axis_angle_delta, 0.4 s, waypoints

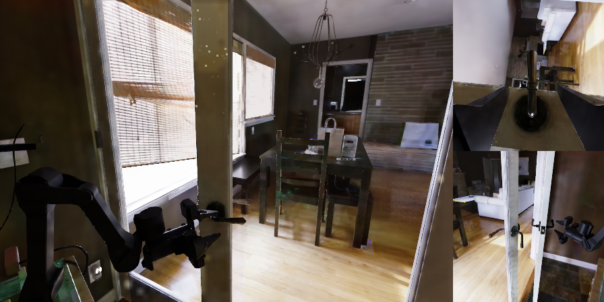R 414 -165 192, 97 -22 7, 5 -9 -99, 67. Camera 27 -608 546, 68 70 -22, 71 -70 0

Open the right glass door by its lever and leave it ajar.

position: -3.9 1.1 -0.1; rotation: -0.70 -0.70 -0.09 0.9; gripper: 6.6
